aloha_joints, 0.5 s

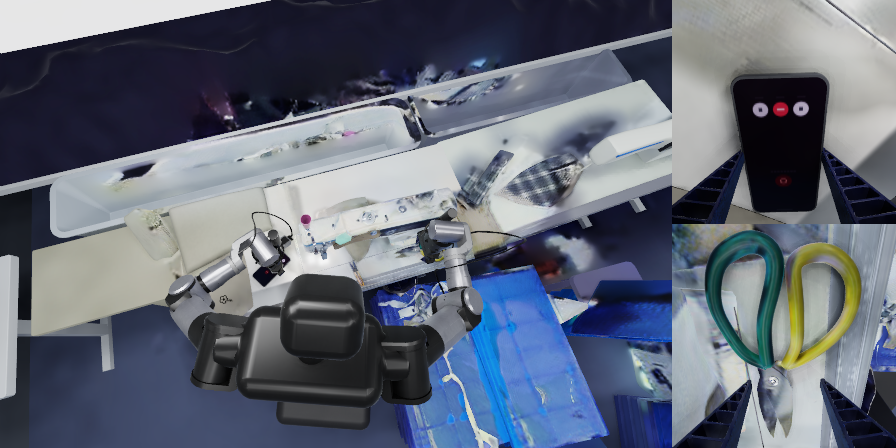R joints -38 -49 23 -61 -61 79 -15, 396 -384 26, 3 3 -100, -95 -31 -4, 66. L joints -30 46 -42 -103 46 88 81, 293 224 13, 0 0 -100, -63 -78 0, 74. Camera 38 -43 1338, 33 1 -95, 7 -100 1
[-0.519, 0.809, -0.731, -1.806, 0.808, 1.533, 1.406, 0.72, -0.666, -0.852, 0.395, -1.065, -1.056, 1.385, -0.266, 0.64]

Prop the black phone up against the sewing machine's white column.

[-0.519, 0.809, -0.731, -1.806, 0.808, 1.533, 1.406, 0.54, -0.675, -0.834, 0.417, -1.039, -1.035, 1.370, -0.279, 0.64]
